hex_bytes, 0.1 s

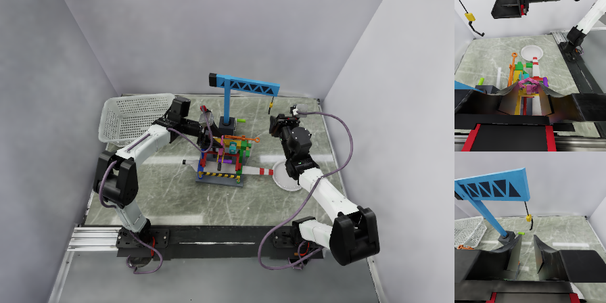R 205 676 550, -13 1 99, 98 17 13, 28. L -8 732 478, 97 21 -12, -12 -1 -99, 45. Camera 952, 2 86 50, 100 -2 0

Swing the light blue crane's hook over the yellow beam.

81D8198418097FA7CDA98800800800800800800FFF
